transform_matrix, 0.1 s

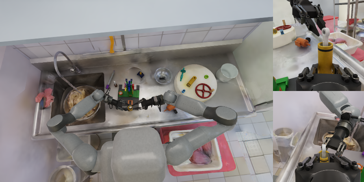R 334 -27 190, -5 88 -48, 98 13 13, 24. L 344 5 107, -35 -86 -38, -91 41 -8, 38. Camera 75 -44 1285, 34 -2 -94, -10 -100 -2
right matrix: -0.176 0.983 -0.050 0.334 0.461 0.128 0.878 -0.027 0.870 0.131 -0.476 0.190; gripper: 0.024
left matrix: -0.224 -0.908 -0.355 0.344 -0.313 0.412 -0.856 0.005 0.923 -0.081 -0.376 0.107; gripper: 0.038

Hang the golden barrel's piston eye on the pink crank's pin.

right matrix: -0.176 0.983 -0.045 0.336 0.460 0.122 0.879 -0.035 0.870 0.134 -0.474 0.194
left gripper: 0.000
